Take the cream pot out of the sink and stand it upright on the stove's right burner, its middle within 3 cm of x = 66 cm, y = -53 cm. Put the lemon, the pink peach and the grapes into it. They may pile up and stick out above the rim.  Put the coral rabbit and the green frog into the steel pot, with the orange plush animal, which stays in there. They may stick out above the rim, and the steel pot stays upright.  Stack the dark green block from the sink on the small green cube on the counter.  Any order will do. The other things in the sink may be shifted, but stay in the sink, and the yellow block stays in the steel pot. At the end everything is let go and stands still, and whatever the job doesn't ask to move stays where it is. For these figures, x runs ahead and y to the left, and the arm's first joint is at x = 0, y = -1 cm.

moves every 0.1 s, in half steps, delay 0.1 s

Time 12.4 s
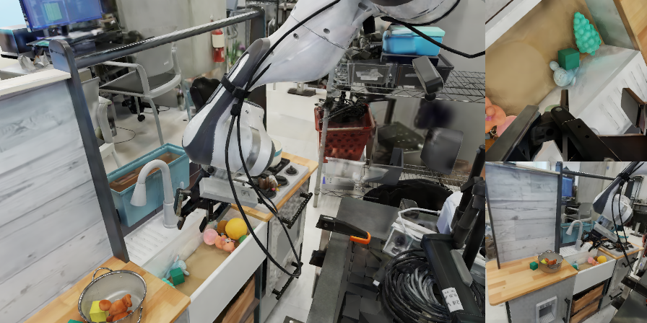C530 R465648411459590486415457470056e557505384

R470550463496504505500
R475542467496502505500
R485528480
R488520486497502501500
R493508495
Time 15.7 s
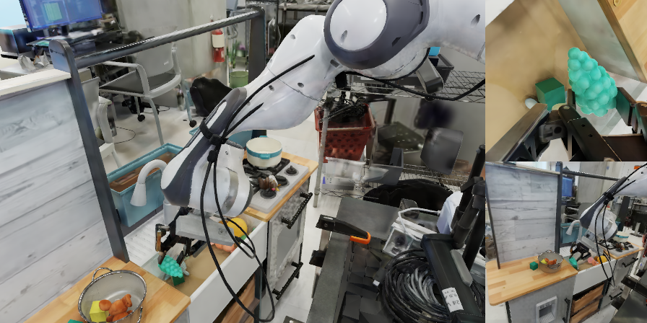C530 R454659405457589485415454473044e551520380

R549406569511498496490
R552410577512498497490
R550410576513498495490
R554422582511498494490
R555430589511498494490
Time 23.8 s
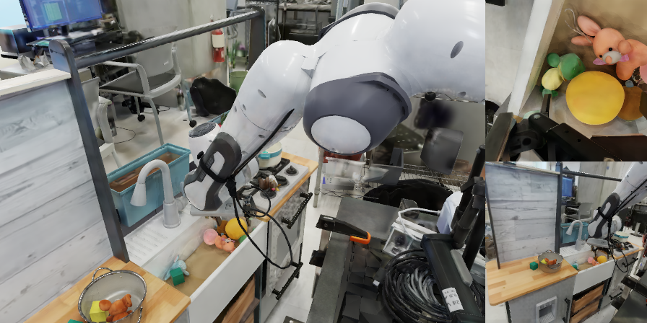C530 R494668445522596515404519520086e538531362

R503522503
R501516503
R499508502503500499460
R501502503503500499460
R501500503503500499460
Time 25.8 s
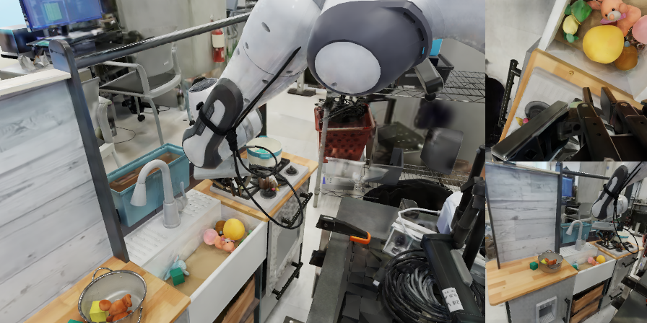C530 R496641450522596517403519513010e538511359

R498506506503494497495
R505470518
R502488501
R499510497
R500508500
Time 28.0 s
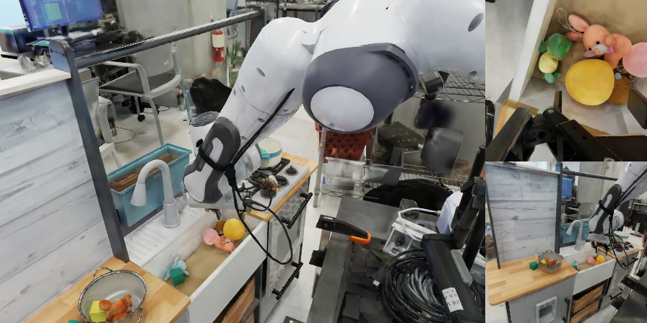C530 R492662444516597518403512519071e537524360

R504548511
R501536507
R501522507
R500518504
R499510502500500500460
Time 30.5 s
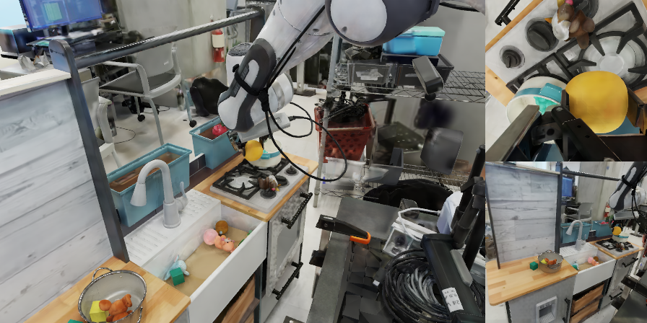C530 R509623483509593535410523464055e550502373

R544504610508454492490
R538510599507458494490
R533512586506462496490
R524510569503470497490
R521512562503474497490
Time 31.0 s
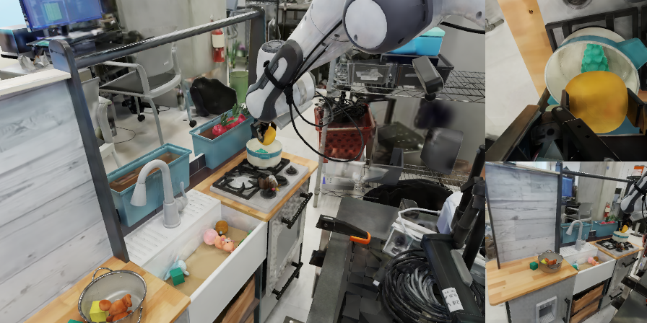C530 R520624509500591542432531434055e562510390

R510514542503480497490
R506512531503486499490
R501506513501492498490
R498502504
hold
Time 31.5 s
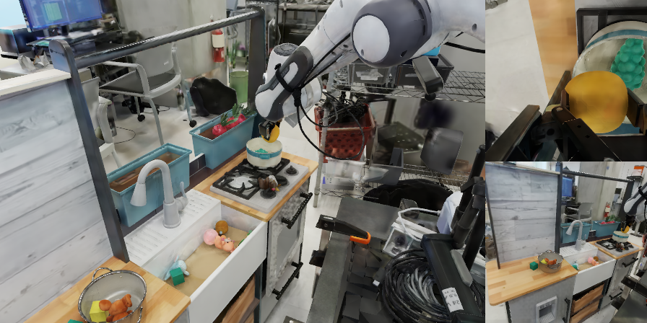C530 R524627518496590544442534426055e568518396

hold
hold
hold
R502518501501508503490
R501536503504514506490
R500544504505508504490
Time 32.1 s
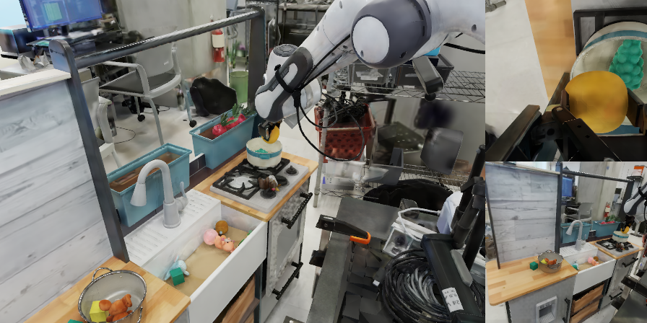C530 R524629518497590544439533428055e568519396

R498538506
R500520504
R500514504
R497510501500500500521
R497506501500500500521
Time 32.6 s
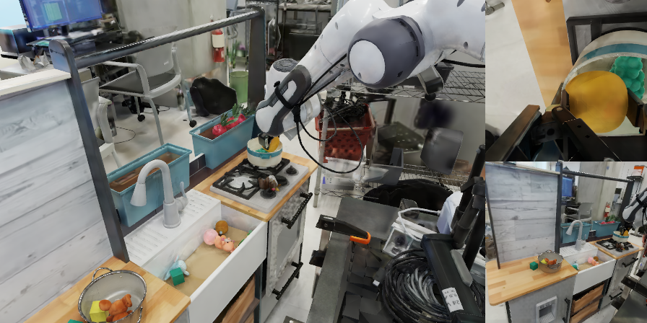C530 R524636518497589545437533430055e568525396

R499502502500502500521
R502500501500502500514
R500478489500500500505
R499458473
R487440440493500501500
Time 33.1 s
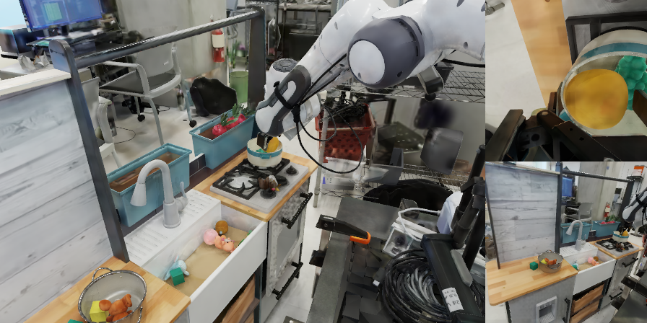C530 R524634517497589545437533430076e567523395

R478440414487500501500
R461464389482500501500
R455486378481502503500
R448502373483502504485
R451500376486502503485
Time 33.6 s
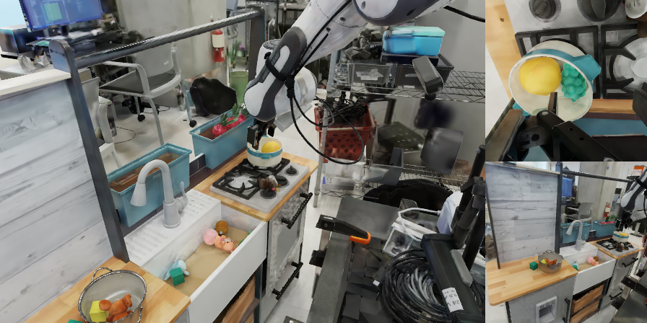C530 R514625492495594533436522427074e562501386

R450504378487502501488
R451516376487502501500
R452538384486502503500
R456552390488500503500
R460566402488500502500
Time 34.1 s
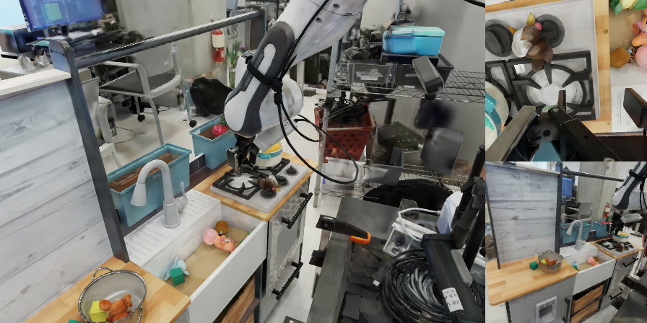C530 R500630460494598520435512425060e556493376

R459578408490502502500
R464578428493502501500
R471574442495500502500
R479558458
R480548465497502503500
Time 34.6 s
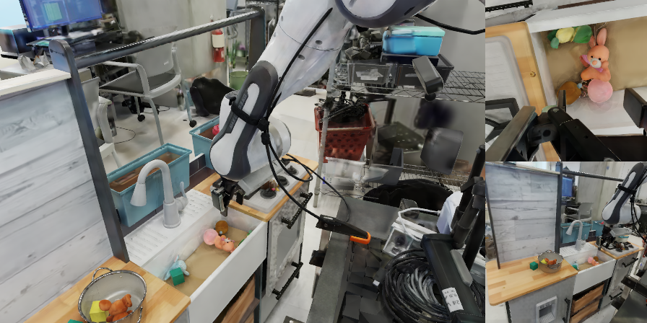C530 R491649439494599513435505424060e550502374

R488532477
R489522484
R494510493
R495504496
hold
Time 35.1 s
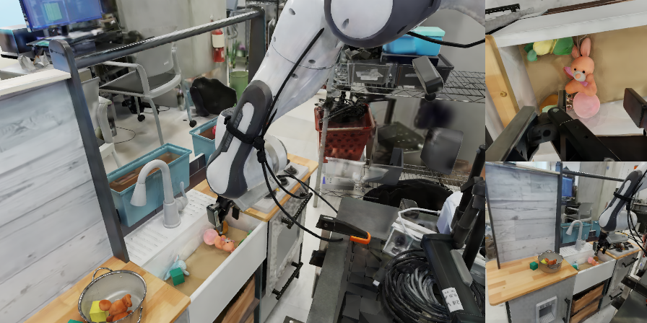C530 R489656434493599511434504425060e547507373

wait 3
R501518503
R500536504
R498562510499498502500
R495570511
R495562511
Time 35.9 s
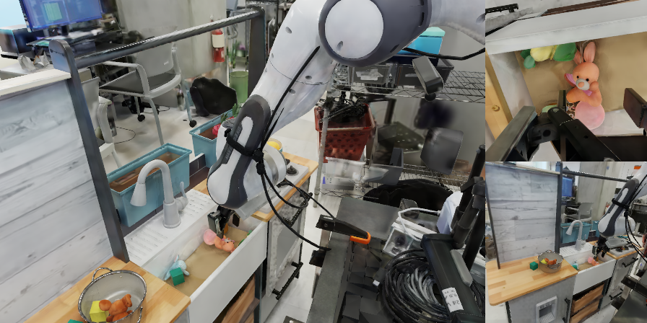C530 R489665435493599511434504425060e547514375

R492550508
R490536502
R494532504
R498522506
R498516504
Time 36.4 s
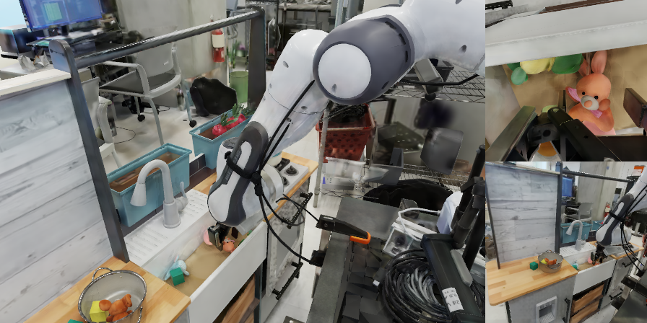C530 R488676436492599511435503424060e547526376

R497508501500500500460
R498504499500500500460
R498502499500500500460
R500500500500500500460
R500500500500500500462
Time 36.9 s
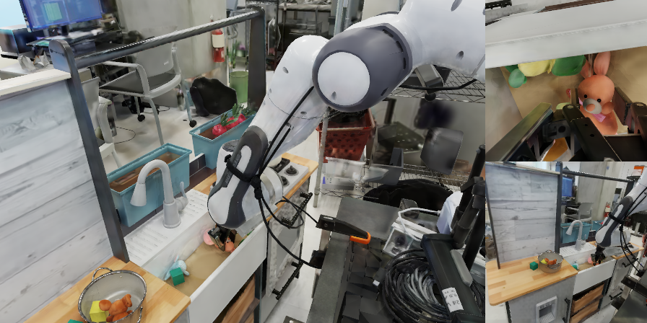C530 R488678436492599511435503424033e547528377

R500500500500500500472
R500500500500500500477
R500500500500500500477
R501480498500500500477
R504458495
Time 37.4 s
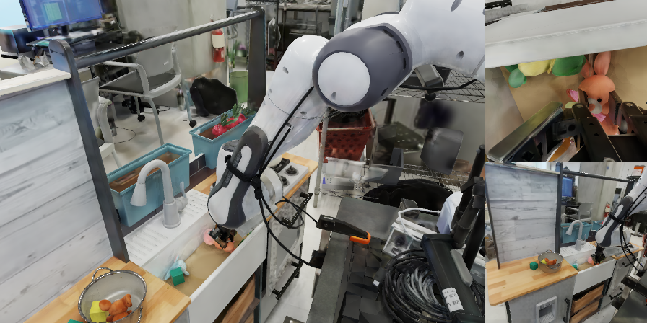C530 R488677436492599511435503424023e547527376

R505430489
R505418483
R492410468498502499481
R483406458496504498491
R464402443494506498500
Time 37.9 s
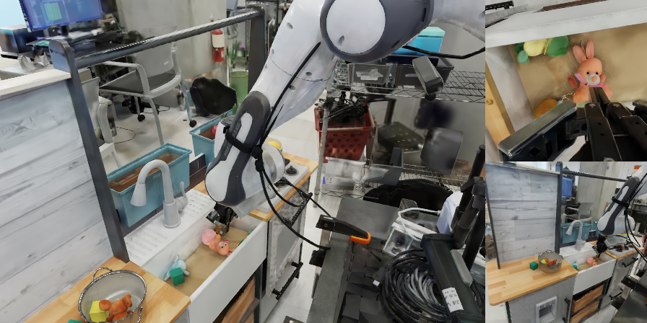C530 R486658432491599510434502425001e547511374

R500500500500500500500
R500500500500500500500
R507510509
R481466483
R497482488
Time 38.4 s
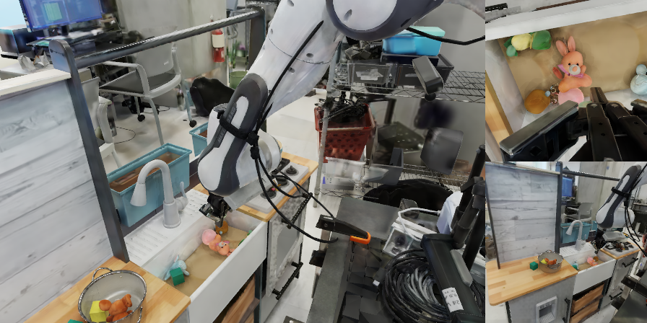C530 R482651428491599509433501426000e547505371

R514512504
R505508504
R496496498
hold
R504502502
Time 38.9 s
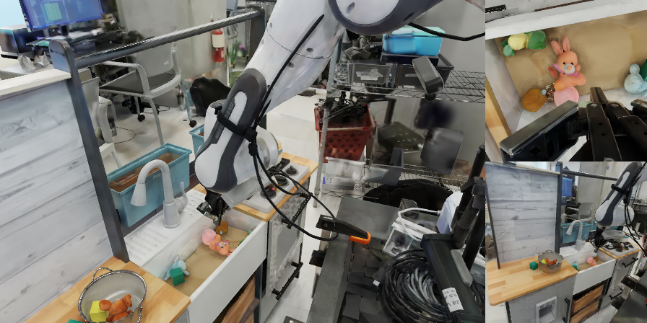C530 R483650428492599509433501426000e547503370

hold
hold
hold
R499516506496496494540
R501532513490490487540
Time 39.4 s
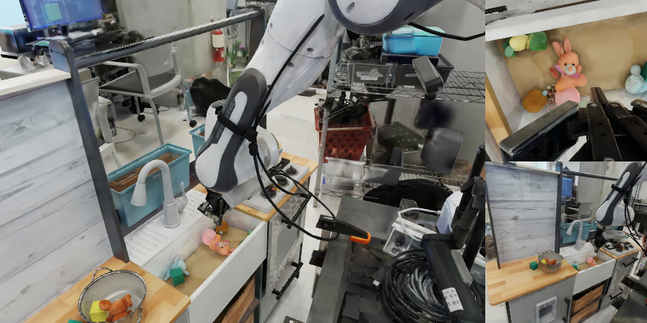C530 R483651428492599508433501426001e547504370

R497548523488488482540
R498552525488488482540
R498558519491490485538
R499560513494492489529
R501558507498496495520
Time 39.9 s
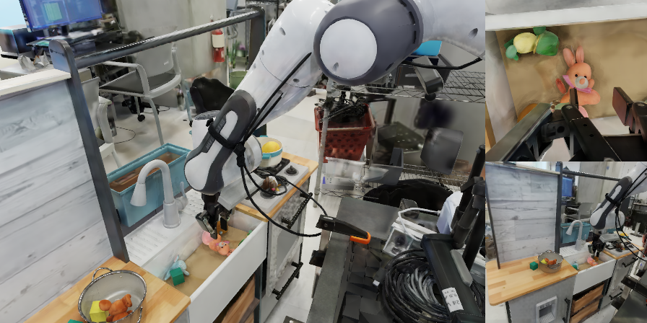C530 R484664432506600499441502419044e545520374

R500552504499500497510
R501540503
R501534503
R500522500
R500516500
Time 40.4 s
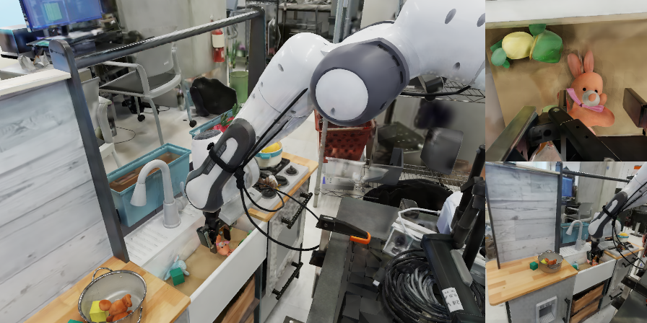C530 R484676432508600498442503419059e546532375

R497508501500500500460
R500504500500500500460
R500500500500500500460
R500500500500500500460
R500500500500500500463
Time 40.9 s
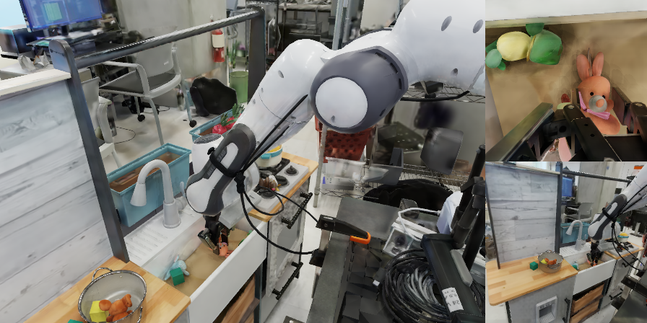C530 R484677432508600498442503419032e546535375

R500498500500500500473
R502498501500500500478
R502500501500500500478
R500500500500500500478
hold
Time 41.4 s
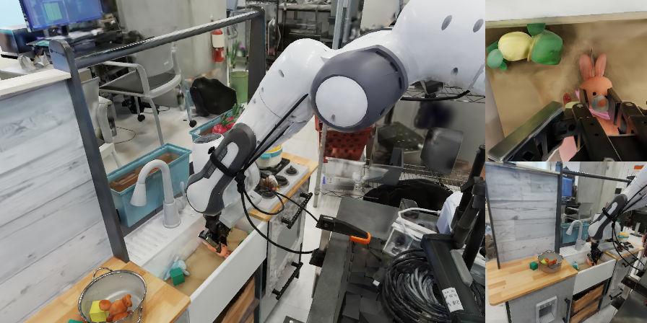C530 R484677432507600498442503418022e546534375

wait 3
R499480502
R497460501
R496434498
R496424494
R486416481499502502490
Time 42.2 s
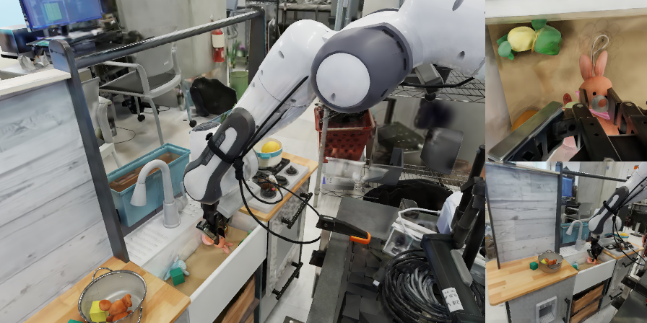C530 R483668433507600498442503419022e545525374

R479410469501504503490
R464408447502508505490
R456410435501510507490
R449422426503510508490
R445428422503512508490
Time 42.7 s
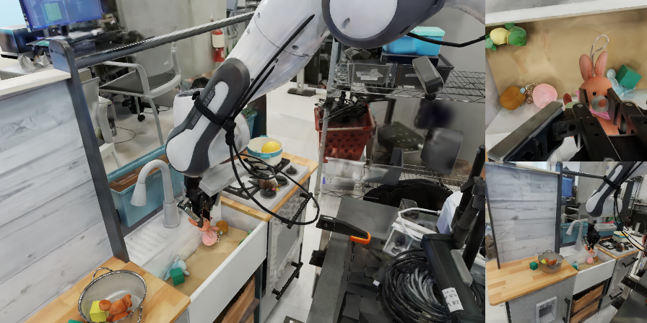C530 R473644421502600499437501422022e544505367

R437448414502514510490
R432462410502514510490
R430482409504514511490
R428490406504514511490
R427498407504514511490
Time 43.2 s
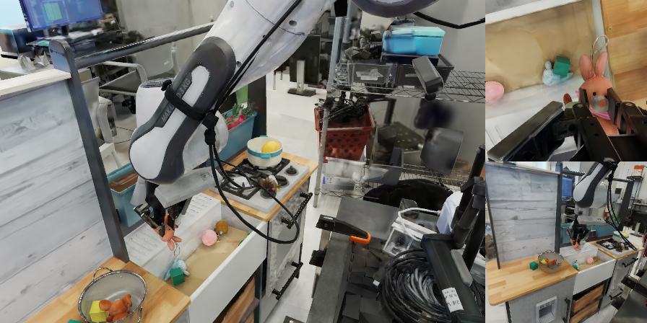C530 R454633397493600502428496431022e541496353

R428502414504514511490
R434508426504512511490
R441510431503512508490
R451512446502510505490
R458514456502508505490
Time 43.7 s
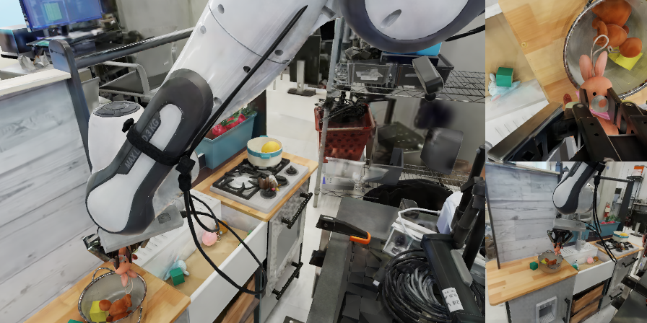C530 R437633375484599506421491439022e536500340

R471514470502506505490
R478512480502504505490
R489506491
R496502498
hold
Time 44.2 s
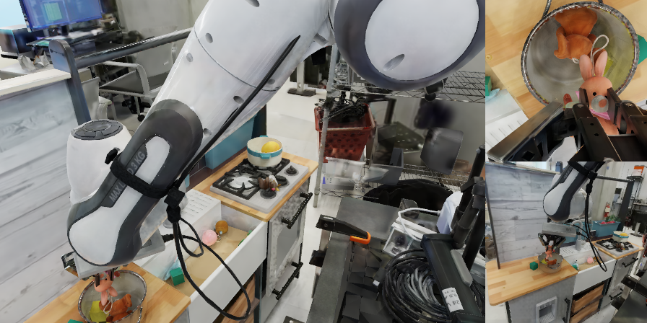C530 R431636368481598508419489442022e534505335

hold
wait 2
R500520500500498500490
R498540499500496500490
R496554500
R494550499499496502490
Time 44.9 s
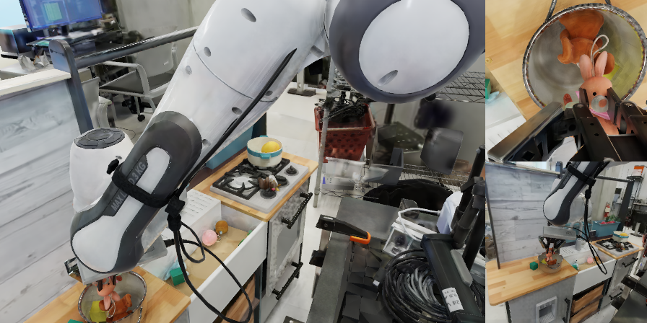C530 R431641368482598508420490441022e533508336

R496536500
R497530501
R497522501
R500522500
R501522498500500500522
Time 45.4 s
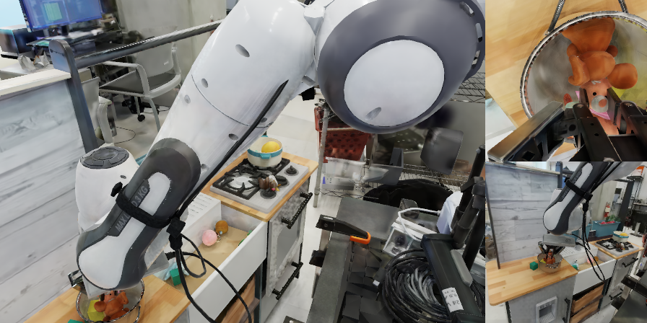C530 R430648369481598508421489440022e532515337

R503522499500500500522
R503520497500500500522
R499506497499500502514
R504480495498500499505
R509458495
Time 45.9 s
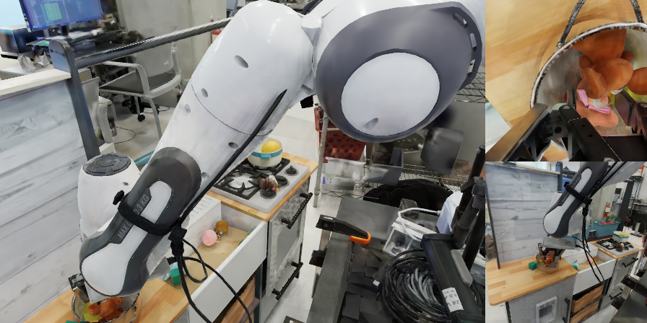C530 R431650368481598508421489440044e532515337

R515430496
R520422493
R539444526509492493500
R556466557516486487500
R566494594519484486500
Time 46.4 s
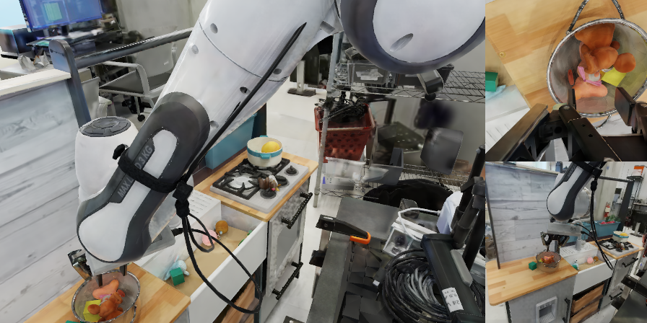C530 R436635371483598510423494436044e535502336

R569504608518482488500
R571506618518484488532
R569504613516484489532
R565510607516484489529
R566522609515486491519
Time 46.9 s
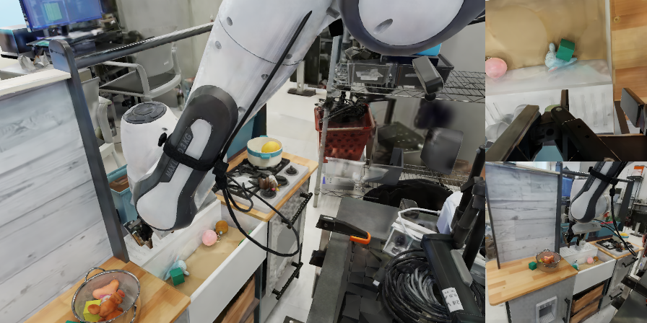C530 R455636400492597524434513426060e536499342

R563544606515486491510
R557556599513486490500
R546560585512490492500
R537558575509492495500
R530552557506492496500
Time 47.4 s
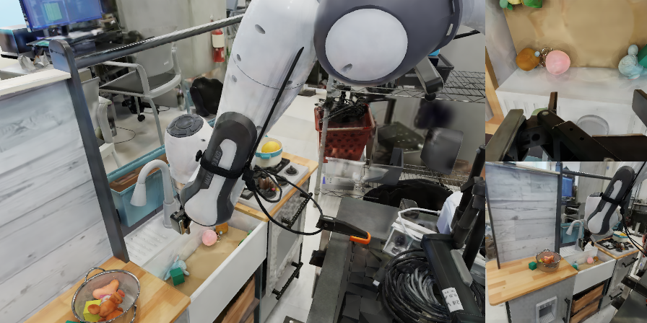C530 R471648426497594535445527421075e536508351

R524546550506494496500
R514532532505496498500
R507522520
R503508508
R500500504
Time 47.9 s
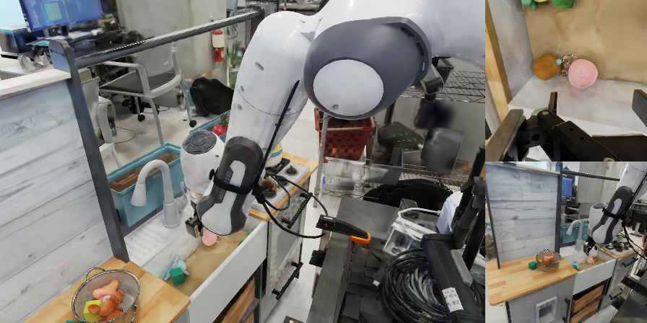C530 R476657436498592538448532421075e536518356

R498500499
hold
hold
hold
R499518506500498500490
R498536514499498502490
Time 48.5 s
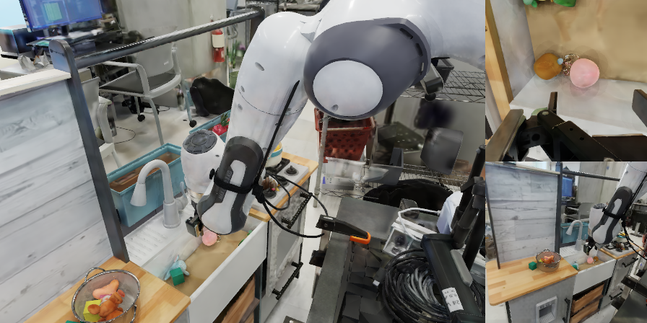C530 R476658436498592538448532420074e536519357

R495558526499498502493
R495566531
R493560527
R491550520
R493536517
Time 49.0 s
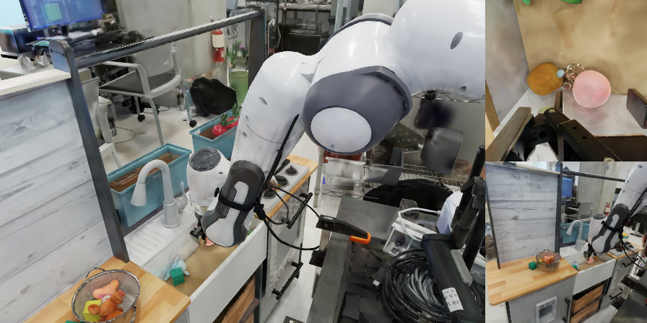C530 R476672442497593538449531420066e538533362

R494530513
R496522509
R495516507
R497508503497500501460
R497504501497500501460
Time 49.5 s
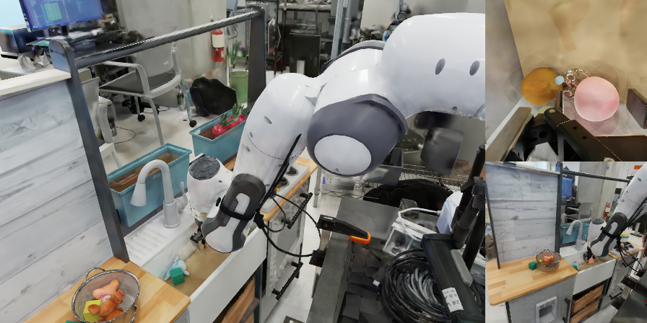C530 R475678444497593538449531420064e541541364

R500502500500500500460
R500500500500500500460
R498500499500500500460
R500500500500500500461
R500500500500500500461
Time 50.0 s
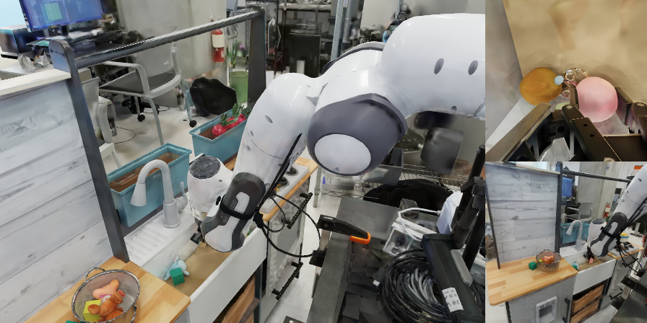C530 R475678444496593537449530420039e541541365

R500500500500500500461
R501478498
R502456496
R503426497
R506416496499504502490
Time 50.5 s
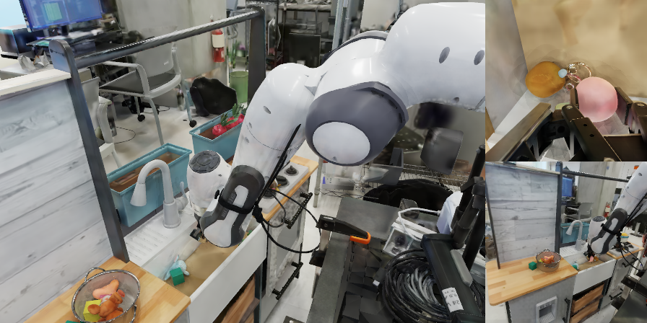C530 R475672444496593537449530420039e540535365

R517404505494516508490
R529396513490524513490
R544386525485534520490
R549384532480544526490
R552388536479546528490
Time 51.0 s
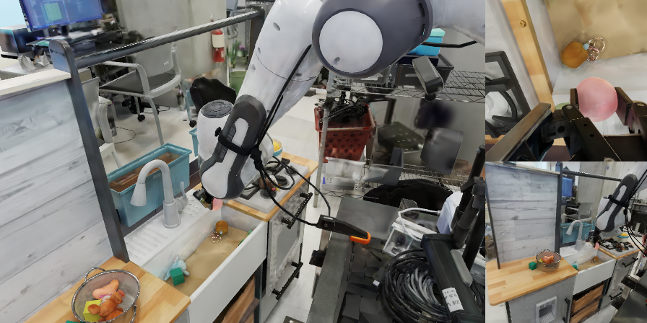C530 R483642450492595529425513436039e546506369

R551390537479546528490
R554402545480548526490
R557412555482548527490
R563444577482546527490
R566468589482544527490
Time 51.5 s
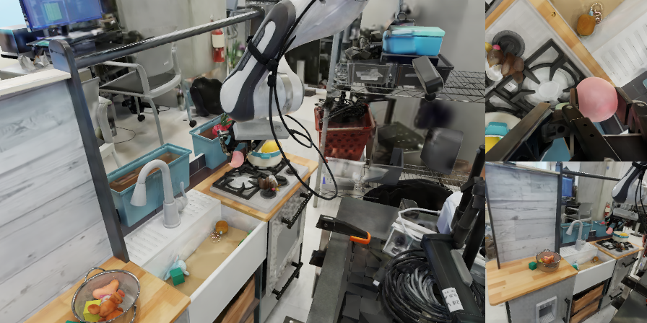C530 R498618466478596519404483477039e563489380

R561500607484534521490
R549518613488526519490
R531532605493518512490
R527536599497510507490
R516530583498504504490
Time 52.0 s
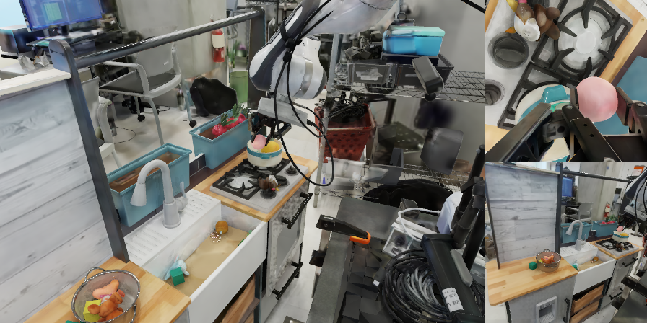C530 R512622491469594516405469501039e574497393

R516528574498502504490
R510522557
R509518545
R503506523
R500500509
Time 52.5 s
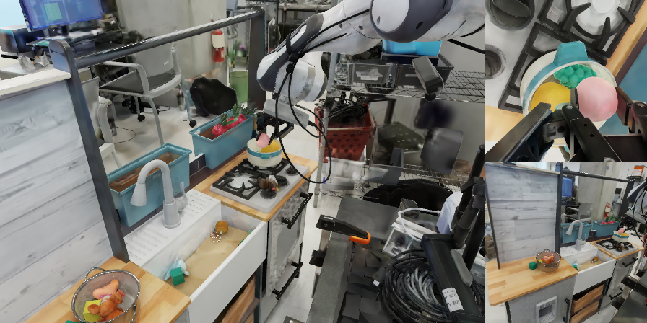C530 R516628506467593516406467503039e577513399

hold
hold
hold
hold
R505504498503494493490
R510508498506488487490
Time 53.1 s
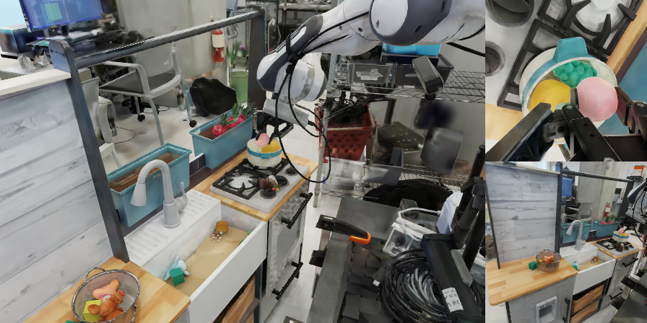C530 R516628507469594516405468501039e576515399

R510514498508482482490
R511516500509478480490
R510520502506482485490
R506522502504488491490
R503520503502496496490
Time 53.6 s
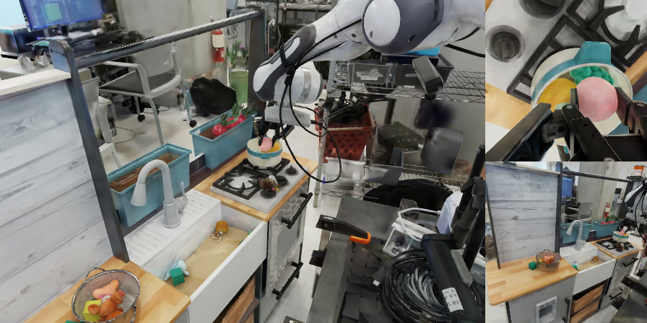C530 R518632506479596517403482485039e573516398

R499518502
R497510501500500500514
R499504502502500501514
R499500502502500501514
R500502500500500500508
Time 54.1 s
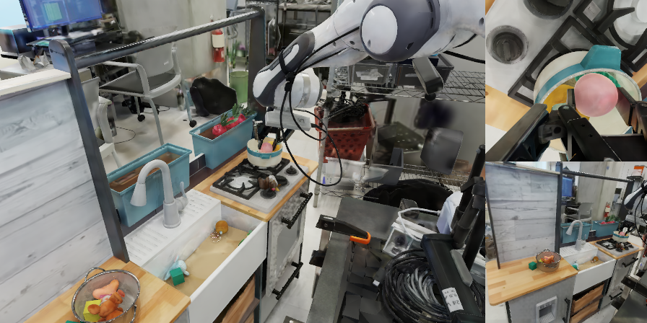C530 R519635506480596518403483485053e573517398

R502478490501498498500
R503454482501496498500
R494454439499488487500
R482474405500480476500
R463502379502474466500
